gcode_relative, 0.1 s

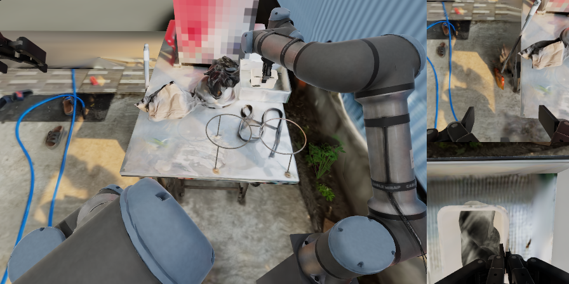R 796 -309 57, 0 0 -100, -99 12 0, 4. L 371 417 417, 46 1 -89, 1 -100 0, 87. Camera -118 6 753, 61 -5 -79, -5 -100 3

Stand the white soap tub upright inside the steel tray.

T1 G91 G1 X-0.1 Y-0.6 Z-0.8 A0.0 B0.0 C0.0 S28.5
